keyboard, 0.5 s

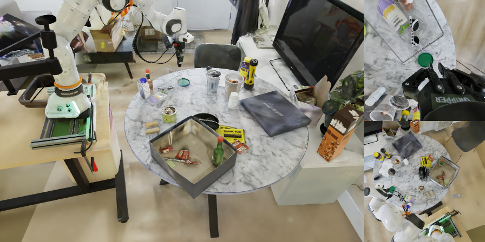R -22 770 1383, -2 100 -4, -22 3 98, 24. Camera 907, 0 68 73, 100 1 0

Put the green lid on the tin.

> d1 f45 w1 i1 q1 x1
